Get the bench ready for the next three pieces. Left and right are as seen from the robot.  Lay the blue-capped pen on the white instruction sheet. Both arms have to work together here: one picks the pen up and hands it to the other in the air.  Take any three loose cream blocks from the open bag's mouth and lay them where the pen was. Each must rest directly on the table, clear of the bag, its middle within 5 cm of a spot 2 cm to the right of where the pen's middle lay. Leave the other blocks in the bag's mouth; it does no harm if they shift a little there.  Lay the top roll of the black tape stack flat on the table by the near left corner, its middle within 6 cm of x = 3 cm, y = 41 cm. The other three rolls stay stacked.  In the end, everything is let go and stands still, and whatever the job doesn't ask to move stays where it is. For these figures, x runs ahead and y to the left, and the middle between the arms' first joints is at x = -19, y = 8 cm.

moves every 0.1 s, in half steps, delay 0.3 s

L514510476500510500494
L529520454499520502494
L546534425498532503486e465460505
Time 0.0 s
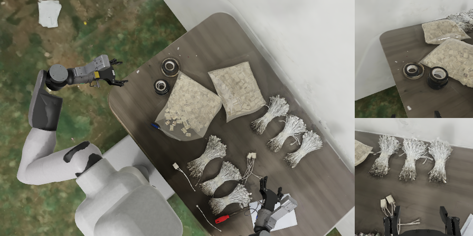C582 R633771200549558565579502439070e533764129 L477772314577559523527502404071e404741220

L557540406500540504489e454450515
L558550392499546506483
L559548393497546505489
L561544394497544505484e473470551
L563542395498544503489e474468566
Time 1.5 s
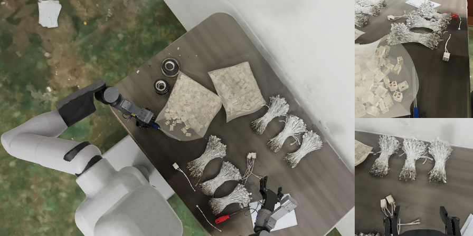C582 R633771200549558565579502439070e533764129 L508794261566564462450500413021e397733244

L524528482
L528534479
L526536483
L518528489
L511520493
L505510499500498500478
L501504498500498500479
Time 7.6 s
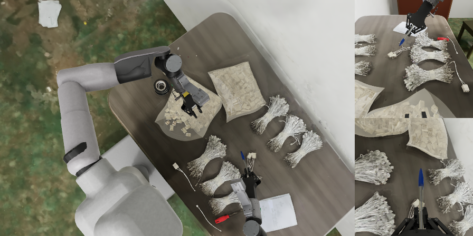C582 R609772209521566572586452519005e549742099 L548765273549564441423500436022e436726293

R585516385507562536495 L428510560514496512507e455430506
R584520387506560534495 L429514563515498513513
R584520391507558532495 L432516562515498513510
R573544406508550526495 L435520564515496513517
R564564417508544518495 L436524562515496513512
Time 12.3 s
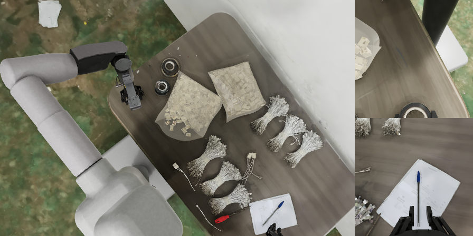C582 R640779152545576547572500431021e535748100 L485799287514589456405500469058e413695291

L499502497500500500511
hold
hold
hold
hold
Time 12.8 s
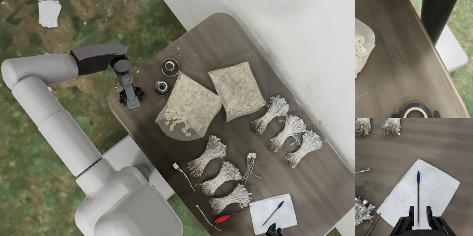C582 R640779152545576547572500431021e535748100 L485801287515588456405500469069e413696291

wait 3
L502470504
L501442505
L535430479512510495485
L566432446522520494485
L589432415524526491473
L593436411524526491481
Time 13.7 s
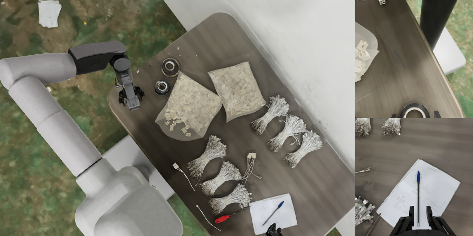C582 R640779152545576547572500431021e535748100 L486793286513590458404501471065e413695291

L601454406522528490478
L610468406521528487488
L614500411516524488492
L612528419512520491500
L580548449507514495500
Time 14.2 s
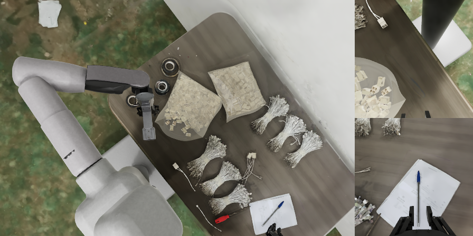C582 R640779152545576547572500431021e535748100 L508781266511597477401509493030e421705293

L551554479504508498500
L521536496e529506505
L506514497e515492506
L501500505
L500500504
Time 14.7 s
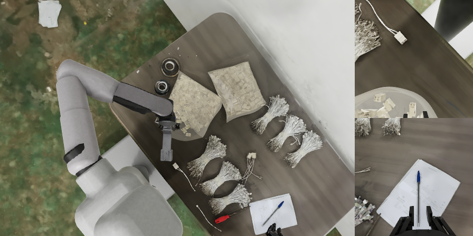C582 R640779152545576547572500431021e535748100 L526791254513597481401514504028e440722297

hold
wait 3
L508518507500506500500
L513536514500514500500
L512544507500512500500
L508544498e522496506
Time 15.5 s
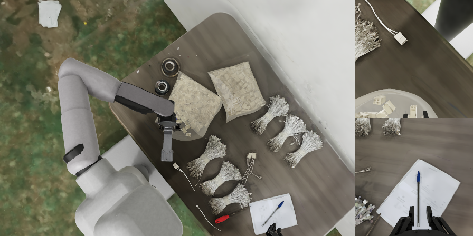C582 R640779152545576547572500431021e535748100 L526792255513597482401514506028e442721297

L502534492e518490508
L500522500
L501508498502502501472
L501502498500502500472
L501500498500500500483e508486507
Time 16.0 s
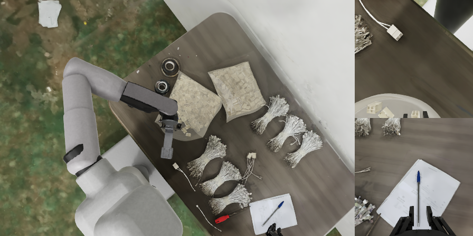C582 R640779152545576547572500431021e535748100 L528801256512597481402514511028e445721298

L501500498500500500488e508486507
L501500503502500501488
L500498500500500500488
L500500500
hold
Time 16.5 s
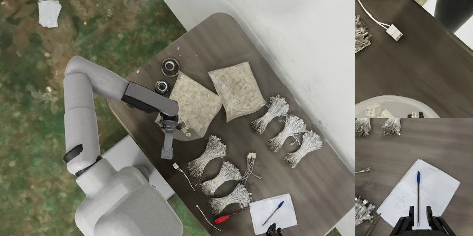C582 R640779152545576547572500431021e535748100 L528801256512598481402514511012e446720299

hold
hold
hold
L494472494500506500490
L490442490500512500490
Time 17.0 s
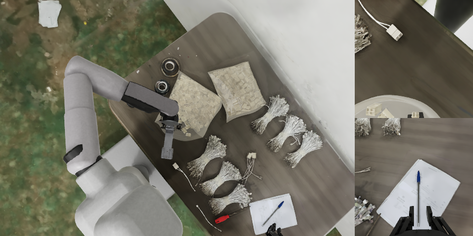C582 R640779152545576547572500431021e535748100 L528801256512598481402514511012e446719299

L465452464501528498490
L441478443501540498490
L440516444499532502490e489486503
L459540463499520502490e499494502
L479540485500510500490
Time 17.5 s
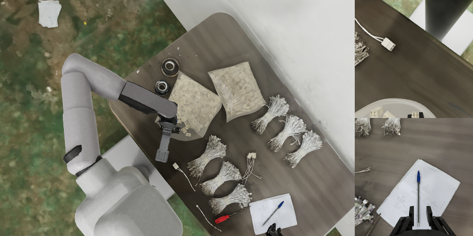C582 R640779152545576547572500431021e535748100 L521794250508598480405514528012e445717300

L491530492
L495516497500500500521
L498506496499500502521
L499500497499500502517e509488505
Le509488505
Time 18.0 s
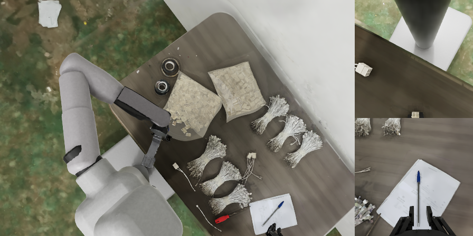C582 R640779152545576547572500431021e535748100 L516801245507598479408514536014e444716300

hold
hold
hold
hold
hold
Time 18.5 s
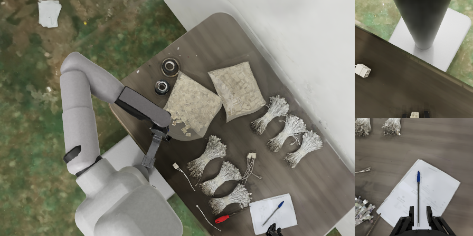C582 R640779152545576547572500431021e535748100 L516801245506597479408514536031e445715300

L502474501
L502448504501498498500
L548446509515484495500
L586458511527472493500
L613470501531468490500
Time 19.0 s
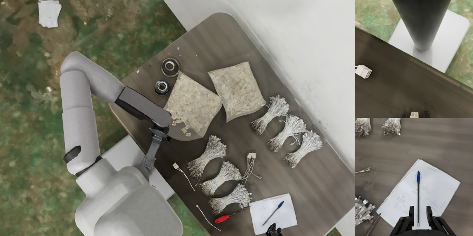C582 R640779152545576547572500431021e535748100 L516796245506597478408513536031e449715300

L617480501531466490500e651494490
L598488499526472492505e639474488
L580488505525480493505
L544494504514490496500
L516498500
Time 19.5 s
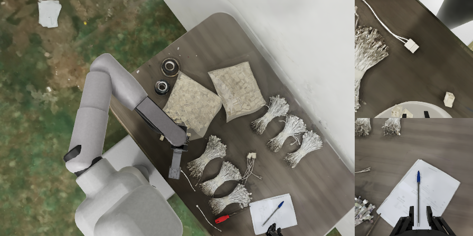C582 R640779152545576547572500431021e535748100 L540790247514599506401513510033e469715300

hold
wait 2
L501520498
L504540493500504500500
L501550494
L501550498e517498494
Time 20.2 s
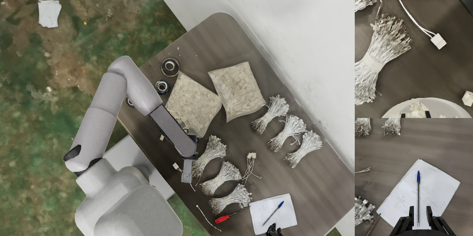C582 R640779152545576547572500431021e535748100 L546790248515598513401515506036e481713298

L501534505e519480499
L503514515
L504502516
L502502513
L501500510502500501464e511472504
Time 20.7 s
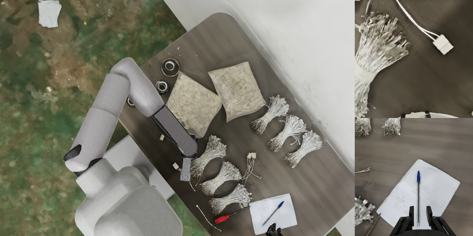C582 R640779152545576547572500431021e535748100 L547800248515598513401514508036e482713297

L501500503500500500464e517468503
L504496505503500499476
L501498503502500501482
L500500500500500500482
L500500500500500500482
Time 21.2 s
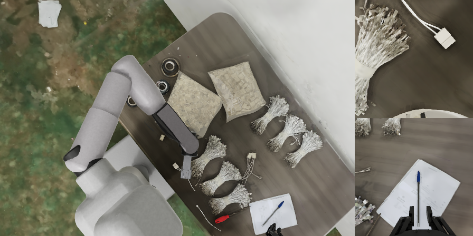C582 R640779152545576547572500431021e535748100 L547800250515598513401514508018e484709298

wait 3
L497478498
L495454497
L469454482
L442466469e490468510
L426492460e492480507
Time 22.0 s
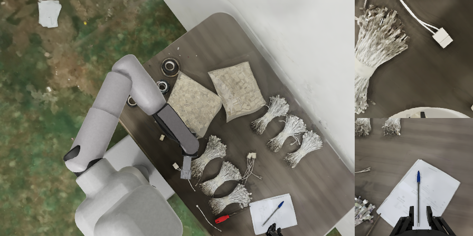C582 R640779152545576547572500431021e535748100 L546796249514598513401513508018e484707298

L433506468
L455526478
L473540487
L489536496
L492526498
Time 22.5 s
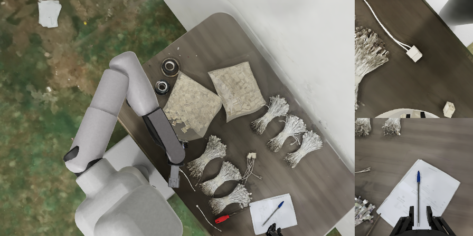C582 R640779152545576547572500431021e535748100 L532794242515598513401514508018e482704299

L498512499500500500518
L498506499500500500518
L500502500500500500516
hold
hold
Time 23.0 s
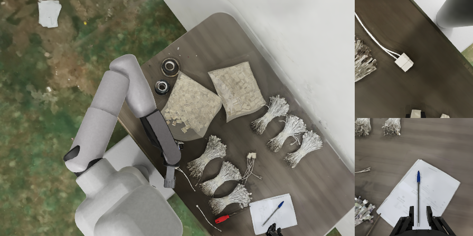C582 R640779152545576547572500431021e535748100 L531799241515598513401514508031e482708299

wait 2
L500472500500502500500
L501442503500506500500
L525446524502536504500
L544468544507562508500
L552486565510570510500e509422501
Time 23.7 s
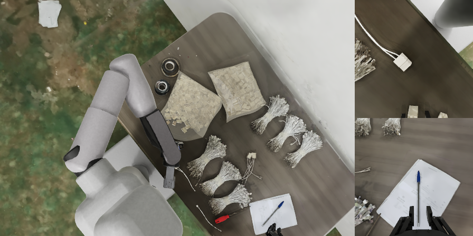C582 R640779152545576547572500431021e535748100 L530795241514598512401512510035e482704299

L554494566510572510500e515430495
L546496557508558509500
L537496544506542506500
L521496524503520502500
L507498511
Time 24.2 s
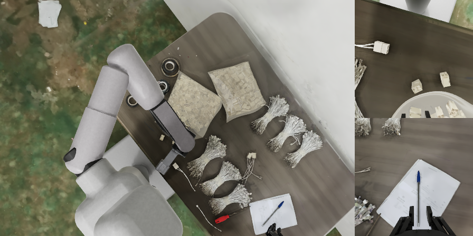C582 R640779152545576547572500431021e535748100 L540792252510599509424502565035e483690300

hold
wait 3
L499518502
L497536501500496500500
L496546500
L497546501
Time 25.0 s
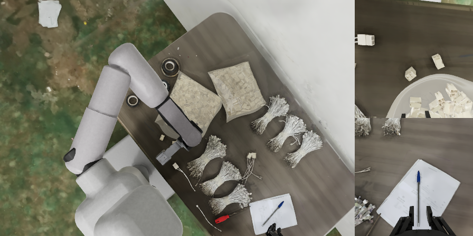C582 R640779152545576547572500431021e535748100 L543792255511599510430500571035e485689299

L499534502
L499524502
L500512500500500500465
L498506499500500500465e509492496
L499502497500500500476e507490495
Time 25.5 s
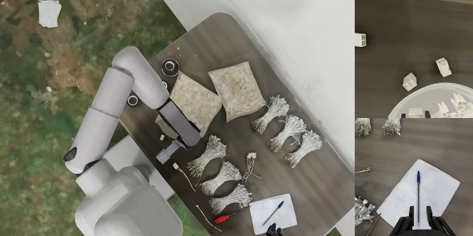C582 R640779152545576547572500431021e535748100 L543801256510599510429500570035e487692298

L498500499500500500477
L498500499499500502477
hold
hold
hold
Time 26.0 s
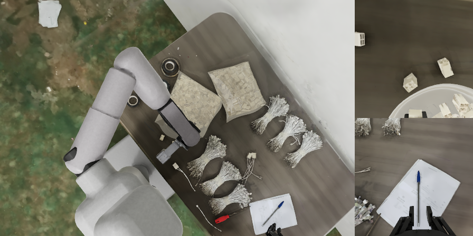C582 R640779152545576547572500431021e535748100 L543801255510599510429500570024e488691298

hold
L498476496500512500490
L494452494500522500490
L476454481501544498490
L457468466499562497490
L439486453500566500490
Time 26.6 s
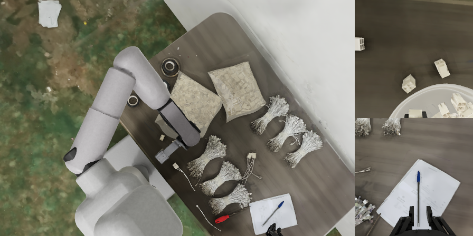C582 R640779152545576547572500431021e535748100 L541798254509599509434499575024e486689298

L438494455500562500490
L442502457500556500490e481514510
L449506464500550500490e480526511
L465526468497530501490
L480540479497514501490
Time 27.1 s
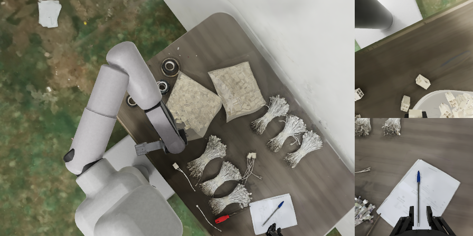C582 R640779152545576547572500431021e535748100 L529794245514599503484499599023e483684299

L487538490
L493528496e495538504
L498512499500500500519e488532505
L499504497500500500519
L501500498500500500517
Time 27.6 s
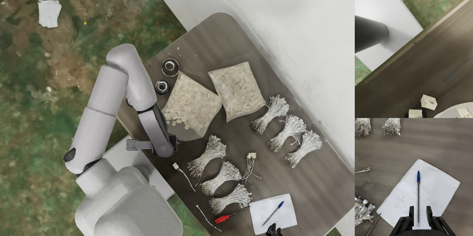C582 R640779152545576547572500431021e535748100 L524801241514599500499500600023e482690300

L503500499500500500505
hold
hold
hold
hold
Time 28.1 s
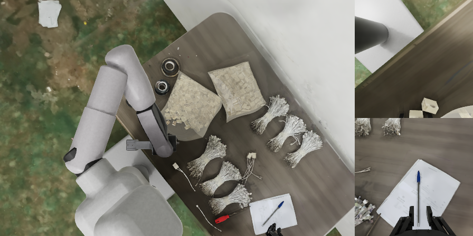C582 R640779152545576547572500431021e535748100 L524802241514599500499500600042e480692301

hold
L500478500
L498454499
L514430499
L529418498e487462502
L539428500e497468498
L540442498
L527470502
L515488502
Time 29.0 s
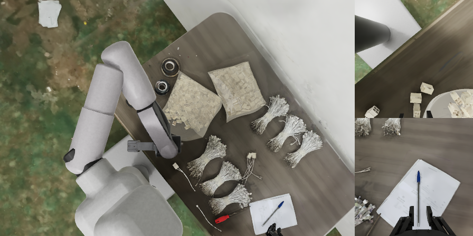C582 R640779152545576547572500431021e535748100 L526787240513599500499500600042e479687301

hold
hold
hold
hold
hold
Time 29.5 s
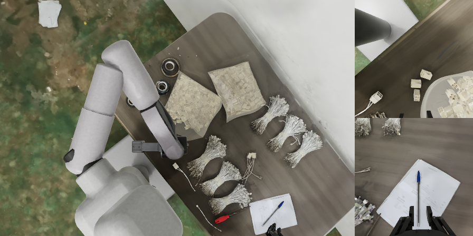C582 R640779152545576547572500431021e535748100 L530783240514599500499500600042e480684300

hold
hold
hold
hold
hold
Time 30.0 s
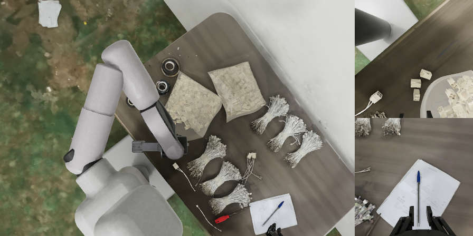C582 R640779152545576547572500431021e535748100 L530783240514599500499500600042e480684300

hold
hold
hold
hold
hold
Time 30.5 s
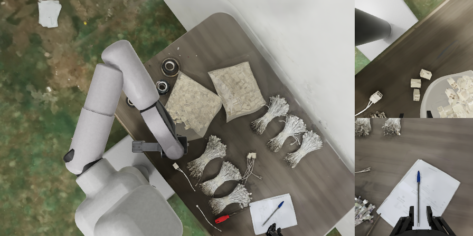C582 R640779152545576547572500431021e535748100 L530783240514599500499500600042e480684300

done
